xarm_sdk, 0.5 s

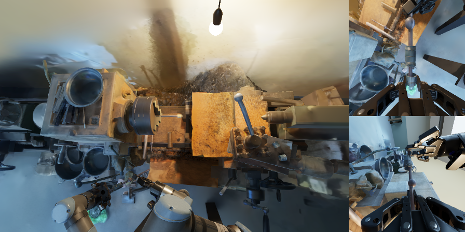R 418 173 123, 48 87 -4, 10 -1 100, 11. L 346 327 137, -1 1 -100, -92 -40 0, 29. Camera 506 -167 1050, 24 11 -97, -7 -99 -13
right.set_servo_cartesian([417.5, 172.9, 123.3, 92.0, -5.2, 150.8])
right.set_gripper_position(112)
left.set_servo_cartesian([346.0, 326.8, 137.1, 179.9, 0.9, -66.6])
left.set_gripper_position(281)

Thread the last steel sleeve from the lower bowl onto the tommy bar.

right.set_servo_cartesian([417.6, 173.0, 123.0, 92.0, -5.2, 150.8])
right.set_gripper_position(0)
left.set_servo_cartesian([362.6, 293.0, 137.1, 180.1, 1.0, -66.6])
left.set_gripper_position(0)
